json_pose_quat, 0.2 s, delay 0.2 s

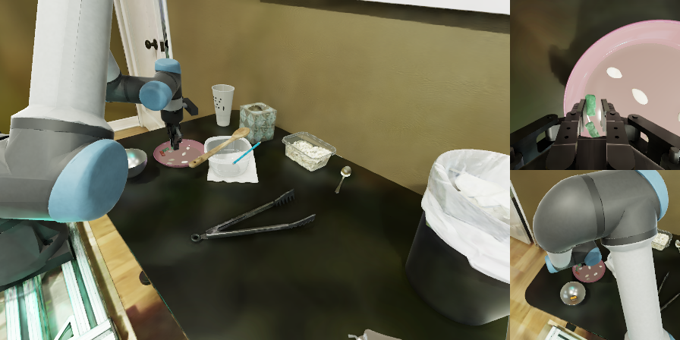R 448 339 25, 1 10 -99, -9 -99 -10, 18. Camera 117 -469 501, 56 60 -57, 76 -65 7
{"arm": {"position": [0.448, 0.339, 0.025], "rotation": [0.052, -0.998, 0.043, -0.001], "gripper": 0.018}}

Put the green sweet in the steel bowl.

{"arm": {"position": [0.448, 0.337, 0.025], "rotation": [0.017, -0.999, 0.043, -0.002], "gripper": 0.016}}
